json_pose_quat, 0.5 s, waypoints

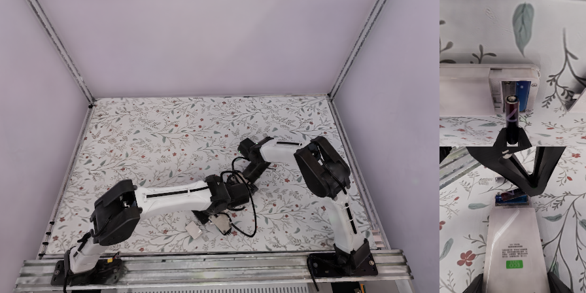R 235 -58 20, -53 64 -56, 77 64 1, 54. L 188 35 43, 26 19 -95, -65 76 -3, 9. Camera -116 -2 889, 55 -2 -83, -3 -100 1
{"right": {"position": [0.235, -0.058, 0.020], "rotation": [0.424, -0.371, -0.801, -0.202], "gripper": 0.054}, "left": {"position": [0.188, 0.035, 0.043], "rotation": [0.159, -0.347, 0.923, 0.043], "gripper": 0.009}}

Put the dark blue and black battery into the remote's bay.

{"right": {"rotation": [0.423, -0.371, -0.802, -0.202], "gripper": 0.014}, "left": {"position": [0.183, 0.047, 0.042], "rotation": [0.156, -0.338, 0.925, 0.071], "gripper": 0.000}}
